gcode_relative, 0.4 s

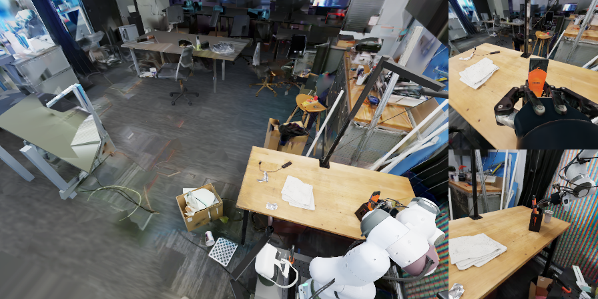R 524 -240 176, 76 43 -49, 49 -87 0, 41. Camera -365 410 1286, 66 22 -72, 32 -95 0

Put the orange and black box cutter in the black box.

G91 G1 X0.1 Y-0.2 Z-0.1 A0.1 B-0.4 C-0.1 S58.2
